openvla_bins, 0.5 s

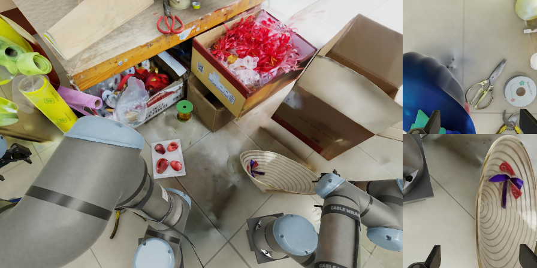R 445 236 809, -35 27 90, 10 -94 32, 88. L -647 127 723, -6 49 87, 73 -57 37, 88. Camera 1096, 7 -48 -87

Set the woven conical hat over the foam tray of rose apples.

116 142 167 128 128 127 118 128 128 128 128 128 128 255
